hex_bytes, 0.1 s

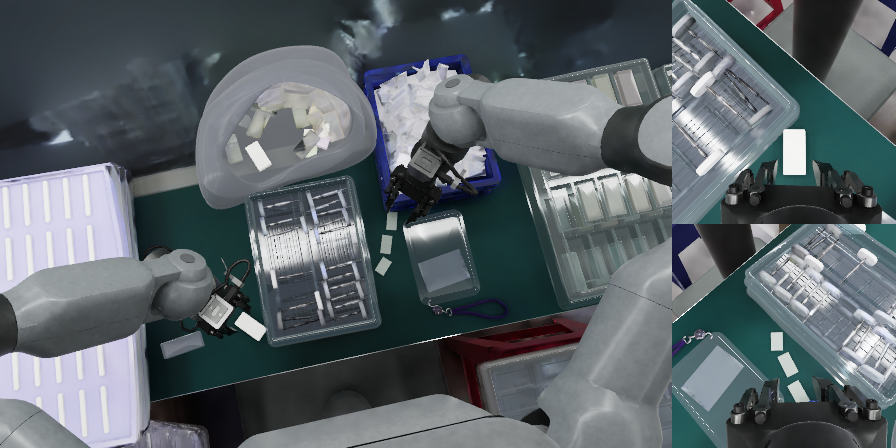R 117 1116 242, -21 93 -32, -84 0 54, 40. L -181 1173 49, 21 97 -15, -57 0 -82, 42. Camera 1231, 0 98 20, 100 0 0

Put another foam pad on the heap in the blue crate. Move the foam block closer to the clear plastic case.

7E48058ED8767E36D59D280080080080080080088E
